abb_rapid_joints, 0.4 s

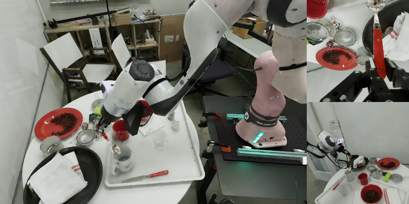R joints 19 22 -8 -118 -43 168 60, 686 160 262, 55 -8 -83, 12 99 -2, 17. Camera 444 570 778, 6 -74 -67, -100 -8 0
MoveAbsJ [19.5,22.4,-7.8,-117.7,-42.5,168.1,59.9], vmax, fine, tool0;
g_MoveTo 17.2;

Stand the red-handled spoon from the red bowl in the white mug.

MoveAbsJ [26.1,27.1,-15.6,-119.2,-50.8,174.9,71.0], vmax, fine, tool0;
g_MoveTo 0.0;
